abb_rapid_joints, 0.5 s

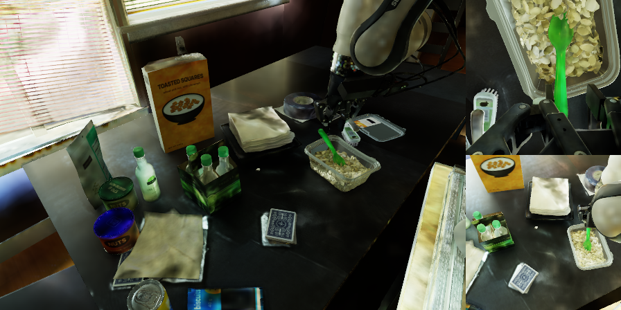R joints -59 10 28 -153 -21 163 32, 380 -196 131, 4 -4 -100, 67 74 0, 39. Camera 203 501 549, 49 -63 -60, -81 -58 -5
MoveAbsJ [-59.2,9.6,28.0,-153.0,-21.3,163.3,31.5], vmax, fine, tool0;
g_MoveTo 39.3;

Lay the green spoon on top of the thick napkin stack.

MoveAbsJ [-59.3,9.5,28.0,-153.8,-20.6,164.0,31.0], vmax, fine, tool0;
g_MoveTo 38.6;
